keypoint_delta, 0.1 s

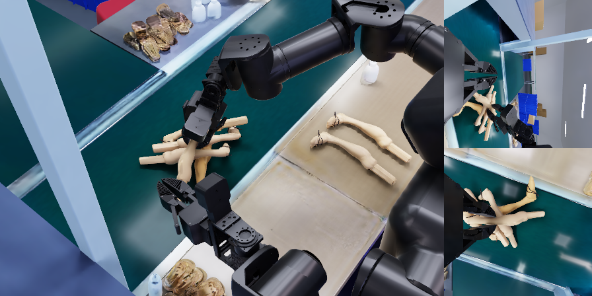R -76 946 814, -26 96 6, -91 -27 31, 21. L -118 806 571, -65 22 72, 75 3 67, 5. Camera 1025, -1 77 64, 100 1 0

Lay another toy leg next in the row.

R499499500480494509519506496 L500500500497500497503500503
